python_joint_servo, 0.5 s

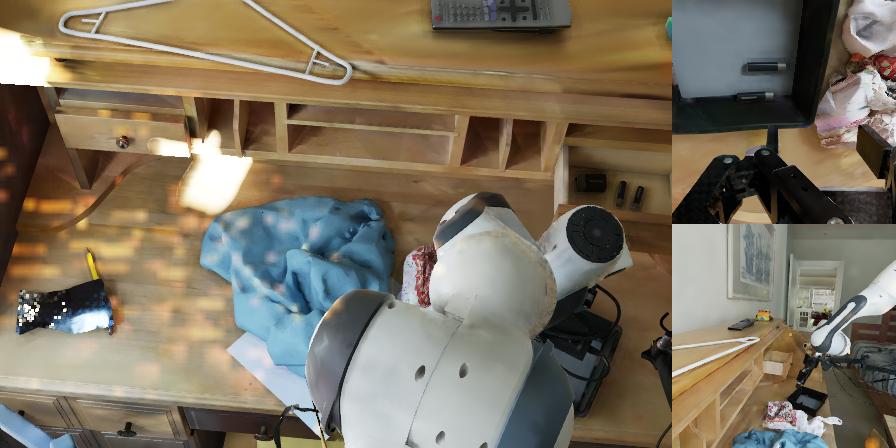R joints -3 9 -9 -136 31 160 -29, 556 -128 135, 30 7 -95, 16 98 13, 57. Camera -188 -26 1352, 54 14 -83, 26 -97 0
arm.servo_j([-0.059, 0.161, -0.166, -2.373, 0.548, 2.793, -0.512])
arm.gripper.move(0.057)

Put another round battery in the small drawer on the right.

arm.servo_j([-0.028, 0.327, -0.224, -2.298, 0.449, 2.876, -0.401])
arm.gripper.move(0.056)
